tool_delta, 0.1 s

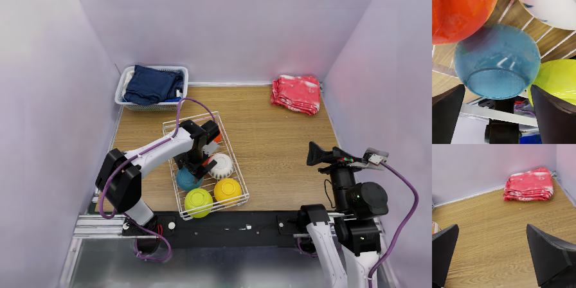R 346 551 303, 6 -9 99, 95 30 -3, 85. L -103 756 294, -5 100 -3, 74 2 -67, 85. Camera 855, 0 87 49, 100 0 0

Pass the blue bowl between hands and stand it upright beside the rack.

R500500500500500500497 L500500500500500500498
